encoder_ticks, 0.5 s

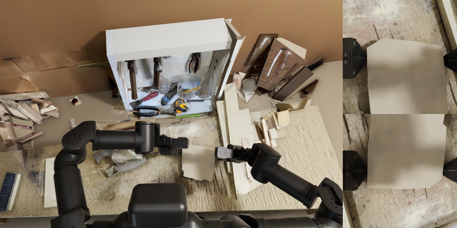R joints 67 -88 -43 -129 -24 28 36, 383 -292 25, 27 32 -91, 96 -13 24, 0. L joints -91 21 -105 -105 58 52 -12, 411 -91 24, 18 -38 -91, -97 11 -24, 0. Camera -30 -35 1223, 48 -2 -88, -2 -100 1
2815,1042,1554,580,1776,2372,2454,0,1010,2290,857,858,2710,2637,1909,0

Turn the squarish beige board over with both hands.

2819,1034,1559,585,1768,2357,2444,0,1019,2286,854,862,2703,2623,1908,0
